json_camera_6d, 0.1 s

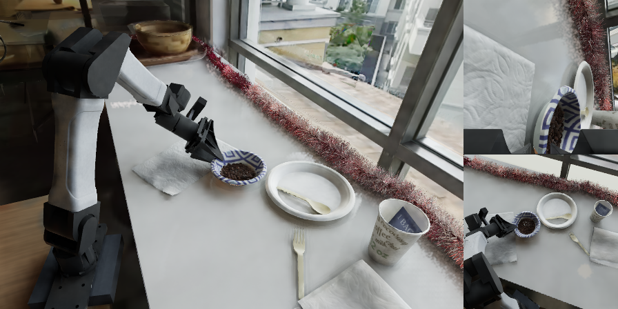R -40 15 803, 82 48 30, 54 -51 -67, 24. Camera 507, 4 -82 -58
{"arm": {"position": [-0.040, 0.015, 0.803], "rotation": [0.170, -0.714, 0.679, 0.544, -0.506, -0.669], "gripper": 0.024}}

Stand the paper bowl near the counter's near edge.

{"arm": {"position": [-0.039, 0.017, 0.804], "rotation": [0.167, -0.718, 0.676, 0.549, -0.502, -0.668], "gripper": 0.025}}
